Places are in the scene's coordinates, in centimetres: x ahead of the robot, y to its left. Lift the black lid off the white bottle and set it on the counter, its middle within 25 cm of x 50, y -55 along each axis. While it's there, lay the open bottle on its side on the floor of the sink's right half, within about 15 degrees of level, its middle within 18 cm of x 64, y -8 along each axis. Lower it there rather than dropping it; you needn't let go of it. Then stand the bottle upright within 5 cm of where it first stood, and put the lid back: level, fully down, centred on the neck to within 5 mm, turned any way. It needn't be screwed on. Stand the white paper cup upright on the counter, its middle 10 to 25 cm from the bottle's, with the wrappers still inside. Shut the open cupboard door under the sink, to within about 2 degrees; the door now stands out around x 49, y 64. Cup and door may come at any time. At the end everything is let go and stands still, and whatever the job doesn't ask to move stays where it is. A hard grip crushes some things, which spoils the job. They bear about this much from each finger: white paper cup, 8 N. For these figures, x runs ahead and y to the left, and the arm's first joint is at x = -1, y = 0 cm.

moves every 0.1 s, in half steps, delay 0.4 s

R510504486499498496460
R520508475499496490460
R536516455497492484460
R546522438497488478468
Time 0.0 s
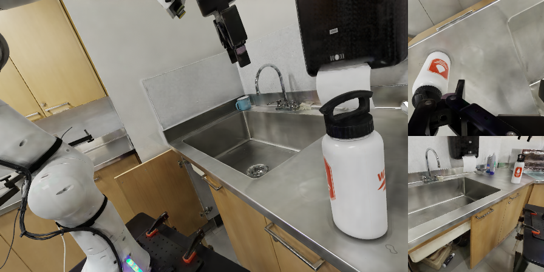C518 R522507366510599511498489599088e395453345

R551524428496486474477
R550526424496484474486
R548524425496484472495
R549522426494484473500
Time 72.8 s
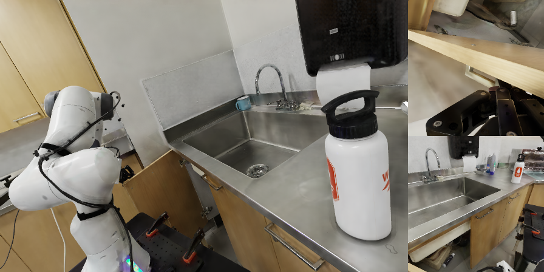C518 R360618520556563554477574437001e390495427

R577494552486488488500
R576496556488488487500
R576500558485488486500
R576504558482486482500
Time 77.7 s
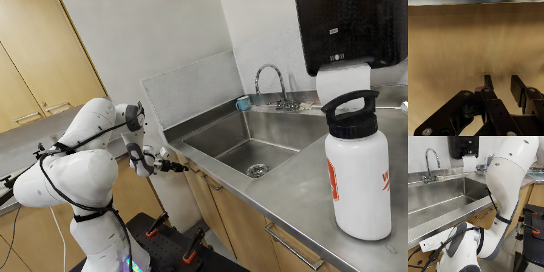C518 R428636533579556524530498405038e404515436

R474448382504546499526
R473446385504548499517
R471448385503548497508
R467448387505550496500
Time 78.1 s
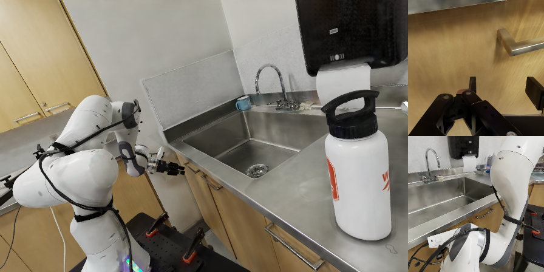C518 R425632519583556506510497401072e402511435

R466448389505552494500
R464446390503554495500
R463446392503554495500
R460446397503556495500
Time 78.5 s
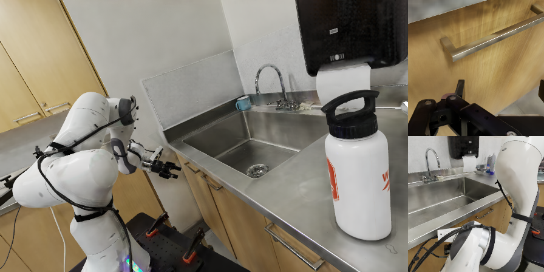C518 R422627505582556486485497401088e401507434

R459446402502556493500
R459448406502558493500
R460450410502558493500
R458450412502558493500
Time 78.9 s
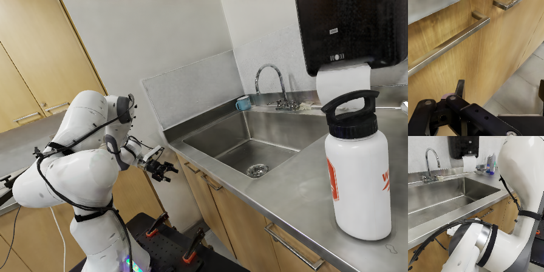C518 R418622490576554464459496409088e401505433

R456450413502560493500
R453450416502560493500
R449448417500560494500
R446448418498560492500
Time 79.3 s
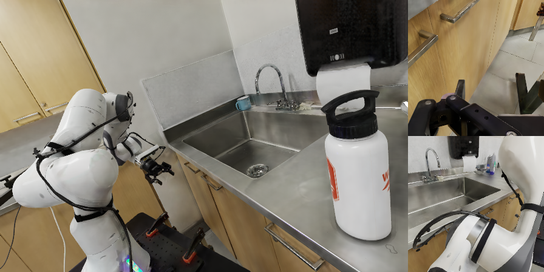C518 R412617477564552443436496423088e401503432

R443448417498558492500
R437448417495558491500
R434448416493558492500
R429446417493558490500
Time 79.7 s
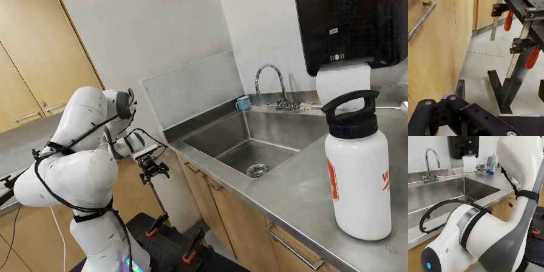C518 R405613466545550426416496445088e404501431

R425446420491556490500
R422446424489554491500
R419448427489554491500
R416450430486552490500
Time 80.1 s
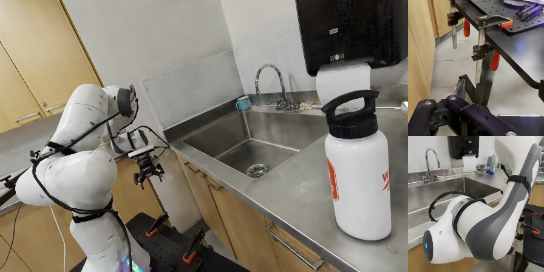C518 R396608457523547415404495472088e407498430

R419454435489548491500
R440464449493536490500
R449470455495532491500
R454474458495530491500
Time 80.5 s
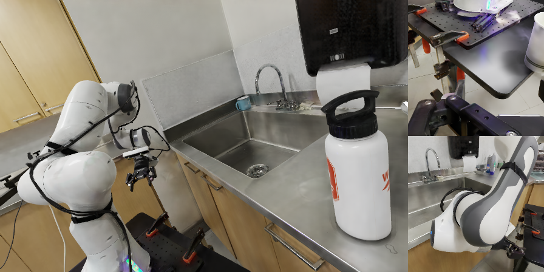C518 R384603449499541409400494498088e410495428

R455476462495528491500
R462478464497526490500
R467480466497522490500
R472482469499520490500
